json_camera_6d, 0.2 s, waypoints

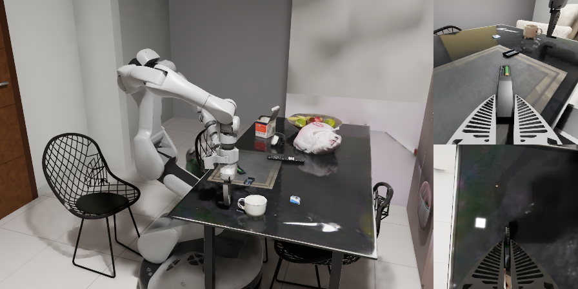R 44 237 1612, 1 94 34, 21 -34 92, 9. L 69 95 2056, 39 78 -48, -88 16 -44, 35. Camera 813, 0 -94 -34
{"right": {"position": [0.044, 0.237, 1.612], "rotation": [-0.978, -0.063, 0.200, 0.209, -0.335, 0.919], "gripper": 0.009}, "left": {"position": [0.069, 0.095, 2.056], "rotation": [0.269, -0.598, -0.755, -0.881, 0.164, -0.443], "gripper": 0.035}}

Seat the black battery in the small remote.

{"right": {"position": [0.062, 0.198, 1.656], "rotation": [-0.939, -0.041, 0.341, 0.335, -0.319, 0.886], "gripper": 0.008}, "left": {"position": [0.069, 0.095, 2.056], "rotation": [0.269, -0.598, -0.755, -0.882, 0.163, -0.443], "gripper": 0.028}}
